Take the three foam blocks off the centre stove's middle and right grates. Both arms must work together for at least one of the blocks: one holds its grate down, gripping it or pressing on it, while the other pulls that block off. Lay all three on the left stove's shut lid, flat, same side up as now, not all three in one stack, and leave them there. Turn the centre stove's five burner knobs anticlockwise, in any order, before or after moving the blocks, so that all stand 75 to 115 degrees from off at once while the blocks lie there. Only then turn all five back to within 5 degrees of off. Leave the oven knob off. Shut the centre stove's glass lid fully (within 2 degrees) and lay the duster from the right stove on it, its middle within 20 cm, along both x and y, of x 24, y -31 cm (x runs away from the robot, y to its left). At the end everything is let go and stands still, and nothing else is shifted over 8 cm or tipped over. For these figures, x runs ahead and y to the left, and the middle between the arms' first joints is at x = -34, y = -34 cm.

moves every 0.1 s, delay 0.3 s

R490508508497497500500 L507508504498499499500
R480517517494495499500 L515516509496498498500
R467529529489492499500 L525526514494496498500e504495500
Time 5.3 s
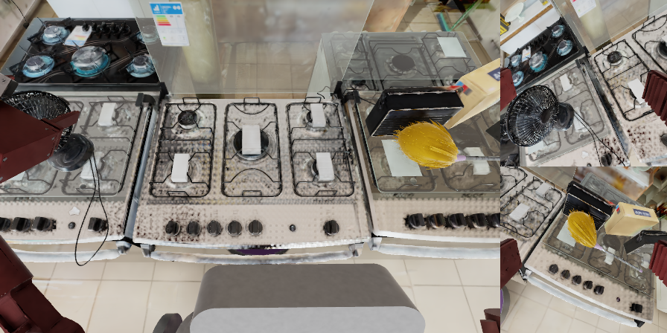C562 R626571270497562578589465530093e691586212 L418572320501562579585541466092e355583289

R457536537485489499500 L533534518493495497500e506493502
R454540538485488499500 L534536519492494497500
R454541536486488499500 L535537519492495497500
R453542533487488498500e486465519 L535537519492495496500
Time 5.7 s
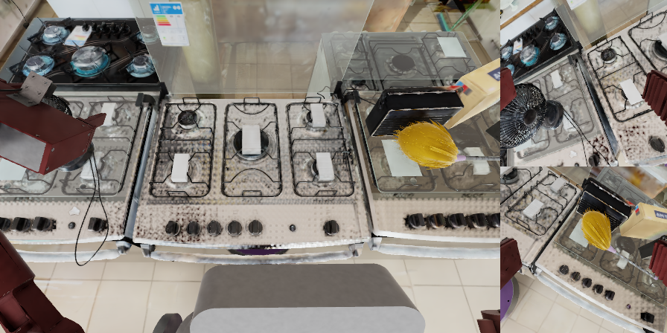C562 R613580280488572568584471545093e690581215 L427582325499567574588536469092e358582292

R452542532487488498500e482462523 L535537519491495496500e522504516
R452541529489488499494 L536537519491495497500e524504516
R451543527490488499494 L536537519492494497500
R451544525491487498493 L536538519492495496500
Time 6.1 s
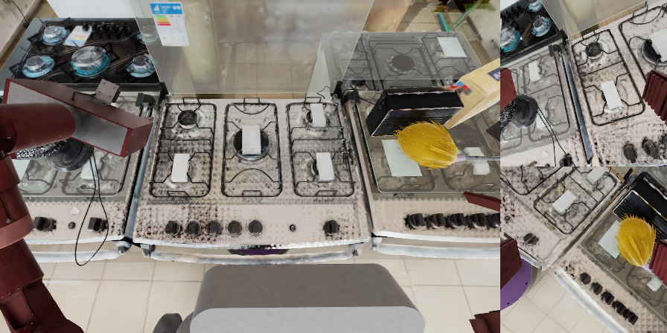C562 R590598296477585548572482567091e684567226 L444598333496576565593526474092e368583299

R450544523492487498495 L535537519492495496500
R449544520494487499493 L535537519491494497500
R448545518495486499494 L536538518491495497500
R448545515496486499491 L536538518492495496500
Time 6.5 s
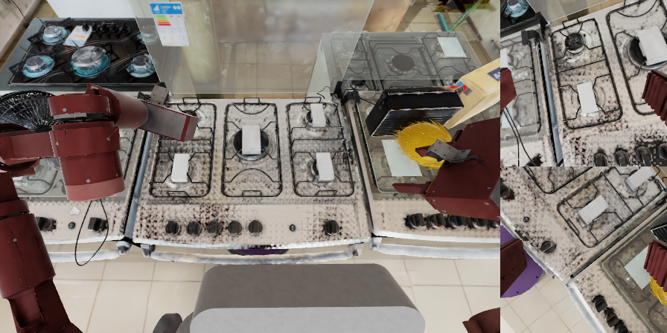C562 R572612306471589534560489579084e675557242 L457611341496582557596519479092e378586304

R447545513497486499492e459491553 L536538518492494496500
R446546511498486499489e456495552 L536538518491494496500
R446546509499486499492 L536537518491495496500
R446546506500486500489 L536537518492495496500
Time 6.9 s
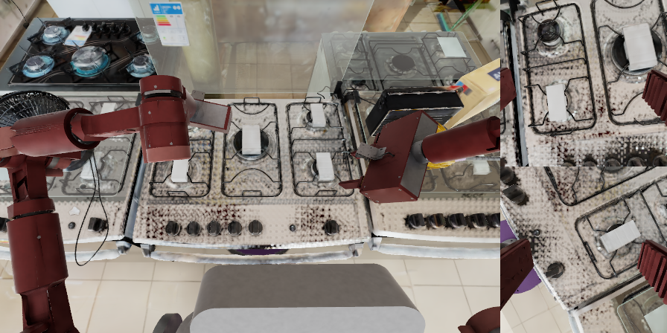C562 R547631314464591522540494591070e658552266 L474628349496589545599511487092e392592311

R445546504501486500490 L536538518492494496500
R444547503502485500487 L536538518492494496500
R443547502503485501490 L536537518492494496500
R456538500502488501492 L529530514493496497500
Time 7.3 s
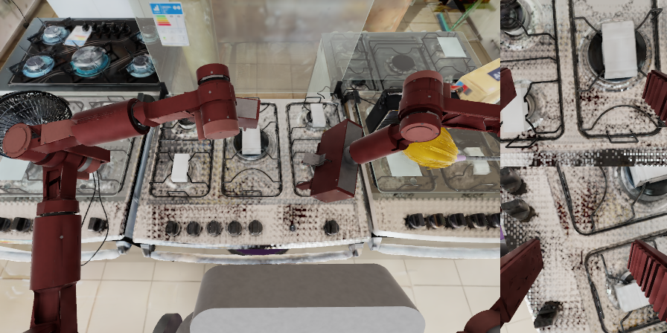C562 R524649318460590516522493597055e639555286 L489642358498594534600504495092e405598314

R468528498501491500494 L521523509495497498500
R484515498501496500500 L510513504497499499500
R496507497 L503505501
R500503498
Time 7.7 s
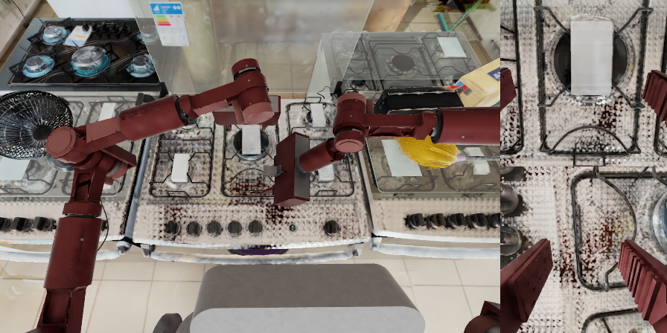C562 R508661320457590512508490599045e626561297 L499652363499596528600501501092e415602315

R500502497
R501502497
R501502498
R500502499
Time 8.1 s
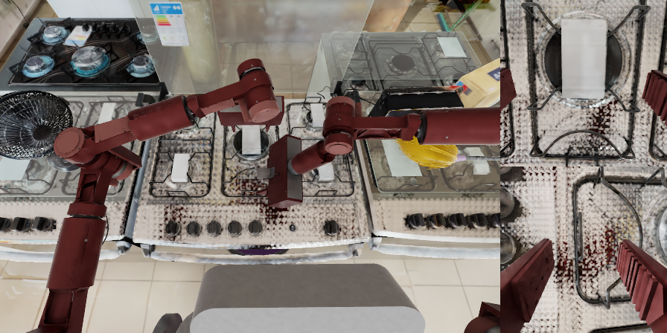C562 R506662320457589512506490599045e623562299 L500653363499596527600501501092e417603315

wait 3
R499504500 L501508502
R497508500 L501516504
R495514500499500500494 L501528506
R494519501499500500494 L501536508
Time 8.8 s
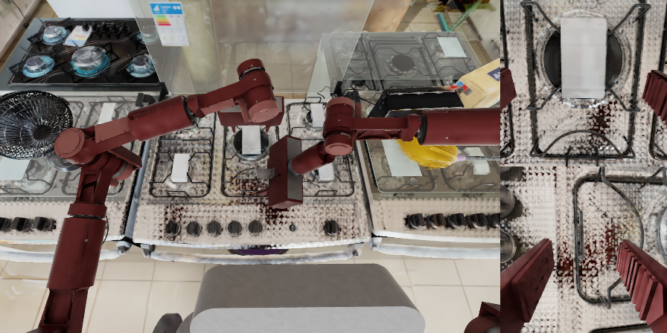C562 R506663320457589513506489599044e623563300 L500656363500597526600500501092e417605315

R494520501500500500494 L500534508
R493520500 L500527507
R494516500 L500521505500499500489
R496512500 L500517504500499500489
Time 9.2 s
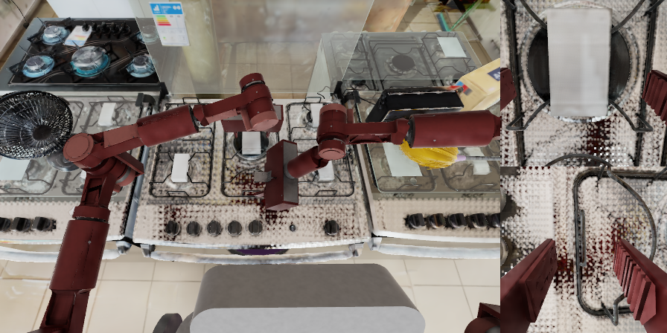C562 R504671320457589512506490599037e619565302 L501668367500597526600500500092e417610316

R495512501500500500486 L500513503500500500492
R494515501500499500486 L500510502500500500495
R496509501500499500483 L500505501500500500469
R499503500500500500487 L500501501500500500470
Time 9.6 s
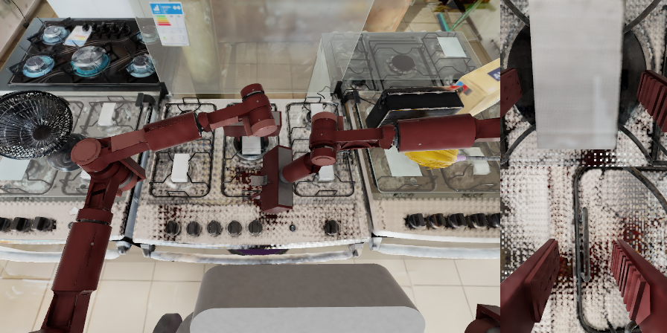C562 R502676320457589512506489599028e616567304 L501674368500597526600500501081e417614316

R500500500500500500495 L500500501500500500488
L500500500500500500490
L500500500500500500490
L500500500500500500490
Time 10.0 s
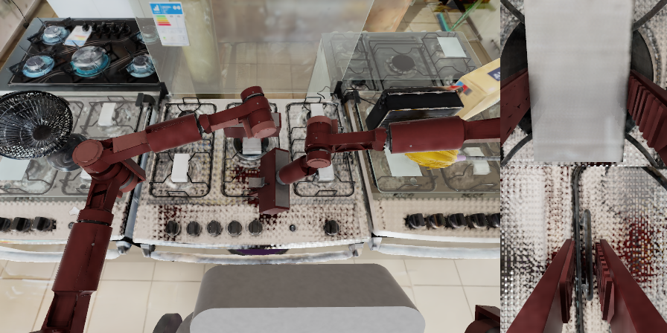C562 R501678320457589512506490599013e615569305 L501676369500597526600500501061e417615316

R500500500500500500488
R500500500500500500488
R500500500499501500495
R499500500500501500495
R500500500500501500495
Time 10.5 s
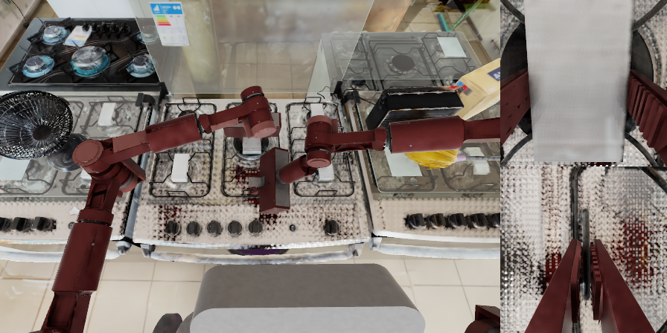C562 R501678321457589512504489599006e615569305 L501676369500597526600500501061e417615316

R500501500
R500502500
hold
hold
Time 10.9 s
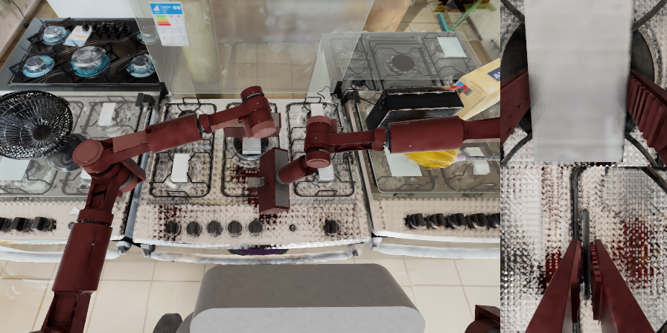C562 R501678321457589512505489599006e615569305 L501676369499597526600500501061e417614316

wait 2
L500496500
L500492500
L499485500
L499480500
L500480500
L500481500
L490479502500496500490
